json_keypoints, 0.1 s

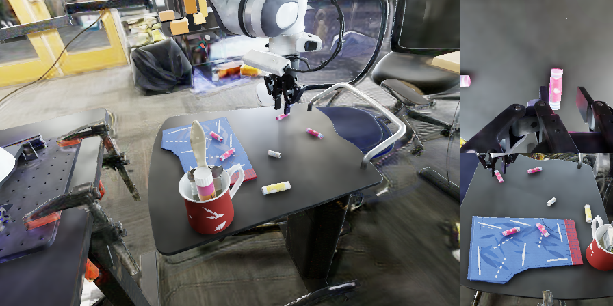R 683 184 33, 0 0 -100, -35 94 0, 34. Camera 355 -441 414, 18 77 -61, 95 -30 -9
{"arm": {"points": [683.3, 184.2, 153.4, 692.1, 158.4, 33.5, 673.4, 208.8, 33.4]}}

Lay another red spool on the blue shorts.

{"arm": {"points": [683.6, 182.5, 152.2, 692.4, 156.9, 32.2, 673.2, 207.1, 32.2]}}
